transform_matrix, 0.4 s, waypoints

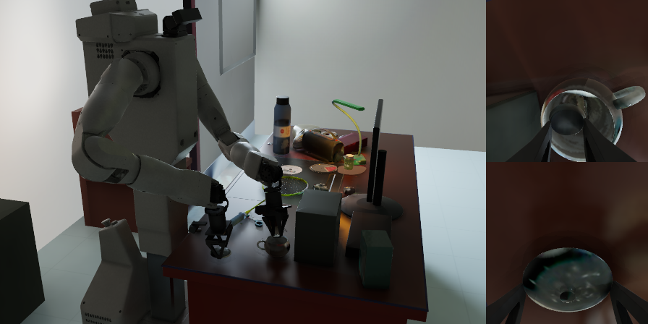R 383 -272 33, 11 1 -99, -11 99 0, 73. L 553 -179 83, 22 -34 -91, -95 12 -27, 27. Camera 963 -1655 905, -32 88 -34, 94 34 0
right matrix: -0.988 -0.107 0.111 0.383 -0.106 0.994 0.012 -0.272 -0.111 0.000 -0.994 0.033; gripper: 0.073
left matrix: -0.204 -0.954 0.220 0.553 -0.933 0.121 -0.339 -0.179 0.297 -0.275 -0.915 0.083; gripper: 0.027

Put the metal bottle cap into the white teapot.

right gripper: 0.069
left matrix: -0.208 -0.954 0.216 0.553 -0.932 0.126 -0.341 -0.180 0.298 -0.272 -0.915 0.074; gripper: 0.022
